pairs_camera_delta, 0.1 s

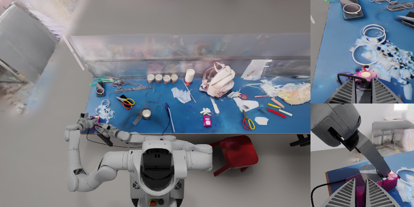R -491 189 1360, -84 -20 50, 44 -79 43, 17. L -523 130 1387, 7 -17 98, 99 8 -6, 29. Camera 1328, -1 -48 -88

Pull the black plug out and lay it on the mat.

R: position x=+0 y=+0 z=+0 grip=-1 | L: position x=+0 y=-2 z=-5 grip=-5
